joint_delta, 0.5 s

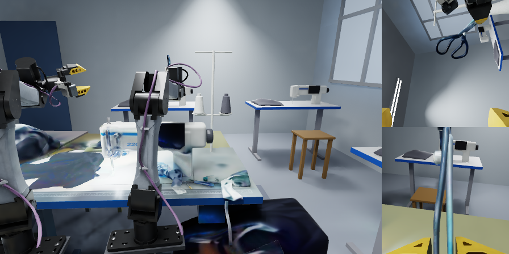R joints -16 105 91 13 -19 -5, 562 -270 366, 100 4 -1, 4 -100 8, 12. L joints 11 91 74 48 76 73, 400 75 421, 39 -91 12, 25 -3 -97, 60. Camera -526 -216 467, 96 -13 -26, -13 -99 0

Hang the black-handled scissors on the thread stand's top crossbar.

R476582565613530562488 L497540537511529466501
